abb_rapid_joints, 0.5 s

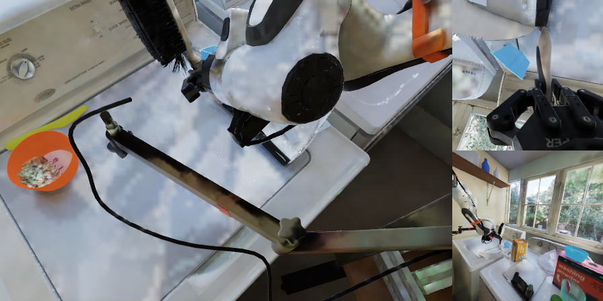R joints 84 27 -36 -118 -95 164 115, 501 -465 94, 20 -75 -64, 89 41 -21, 23. Camera 566 -62 533, -13 -44 -89, -96 28 0
MoveAbsJ [83.8,27.0,-36.3,-118.1,-95.1,164.0,114.9], vmax, fine, tool0;
g_MoveTo 23.3;

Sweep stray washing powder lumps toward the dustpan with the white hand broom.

MoveAbsJ [83.3,24.7,-37.4,-119.9,-98.6,163.6,115.7], vmax, fine, tool0;
g_MoveTo 0.0;
